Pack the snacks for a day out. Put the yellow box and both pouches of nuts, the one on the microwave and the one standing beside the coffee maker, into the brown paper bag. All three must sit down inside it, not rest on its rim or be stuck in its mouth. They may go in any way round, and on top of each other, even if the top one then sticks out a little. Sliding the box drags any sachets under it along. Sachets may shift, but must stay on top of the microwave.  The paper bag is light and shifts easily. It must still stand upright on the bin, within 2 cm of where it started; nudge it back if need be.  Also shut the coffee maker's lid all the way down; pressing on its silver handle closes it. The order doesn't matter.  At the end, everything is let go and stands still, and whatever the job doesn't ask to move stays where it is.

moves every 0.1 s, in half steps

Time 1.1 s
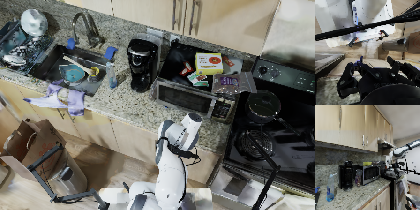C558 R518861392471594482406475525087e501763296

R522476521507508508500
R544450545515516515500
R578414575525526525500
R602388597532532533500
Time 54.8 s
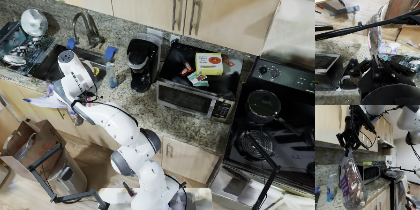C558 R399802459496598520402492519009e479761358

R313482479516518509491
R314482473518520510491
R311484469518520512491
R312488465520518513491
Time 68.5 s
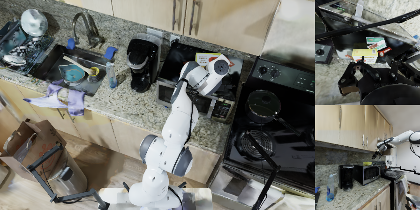C558 R568804493498583556400497501079e509757353

R492494527499494493500
R497494521501496494500
R502496513
R504498505
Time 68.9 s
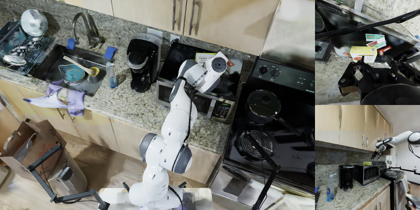C558 R566804497499583556400500498079e509758356

R505498498
R505498496
R504500493
R502500492
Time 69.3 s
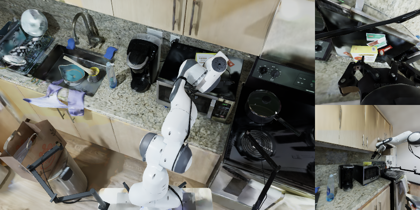C558 R567803497499582557400500499079e509758356

R501502494
R498502495
R497502496
R497502496
R496502495
R496502495
R496502495
R496500495
R496500495
R496500495
R496500495
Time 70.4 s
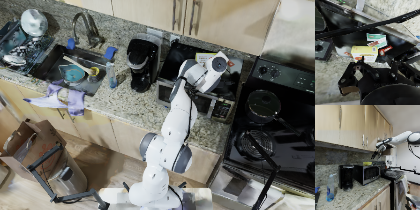C558 R567804497500583556400501499079e509758356

R483518506499506502480
R468536517501512503480
R457550529502520501463
R450558537504524502472
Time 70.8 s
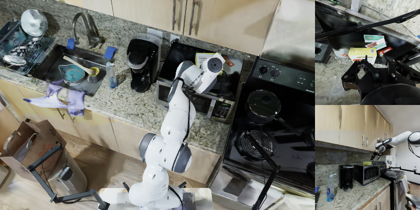C558 R563809499502583556400501502053e508758356

R447560539504524500461
R449558538506524501470
R456562539506526501461
R462566541506526501470
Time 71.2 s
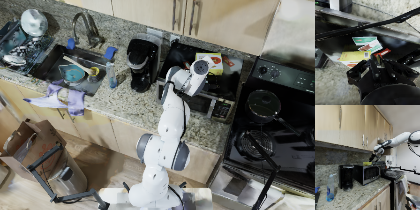C558 R554818503507582556401501512017e506758357

R479568539505520503478
R494568536504514502487
R504570518504510502500
R506570506504508502500
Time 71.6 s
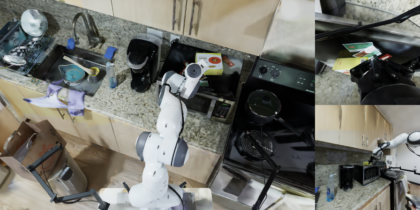C558 R552827506510582556401501517000e506759360

R500566496504508502500
R495568488503506504500
R494568485500506504500
R494568485496506507500
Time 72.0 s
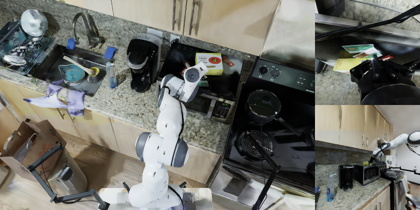C558 R552828506513579560402502518000e505759359

R479568475493504508500
R464568466491504509500
R445568451491504509500
R431568444489504508500
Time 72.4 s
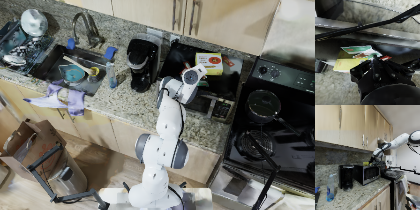C558 R550828505513578561402502518000e505758357

R432568445489504508500
R434568450489504508500
R442570457487504507500
R453568465487504507500
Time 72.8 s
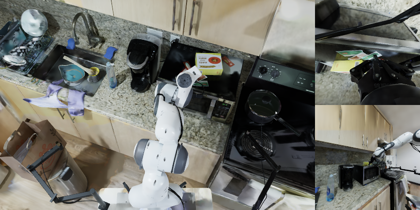C558 R542828501513578562402502518000e505756351

R459568475487504507500
R462568482487504507500
R465568485487504507500
R465568490487504507500
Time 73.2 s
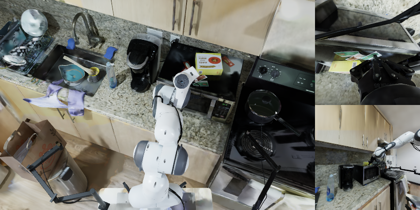C558 R539828500512578562402502518000e504756350

R464568491487504507500
R464568491487504507500
R468568492487504507500
R474568490487504507500
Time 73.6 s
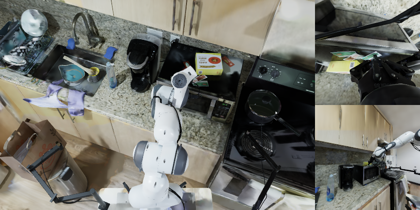C558 R537828500512578562402501518000e504756350

R478568490487504507500
R481568489487504507500
R482568488487504507500
R483568489487504507500
R483568489487504507500
R483568489487504507500
R483568489487504507500
R483536498487504507500
R485502506487504507500
R489478512487504507500
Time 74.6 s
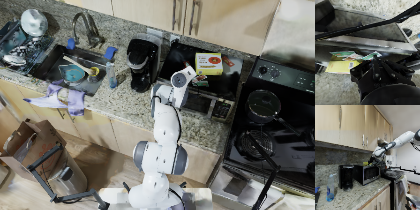C558 R536828500512578561402501518000e504756350

R495456518490504506500
R518452521494506503500
R537460520496506503500
R565476515496506503500
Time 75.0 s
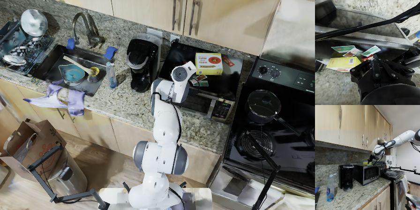C558 R535823501511580558402501517000e504756350

R589490512496506503500
R593498513
R598502517
R597502519
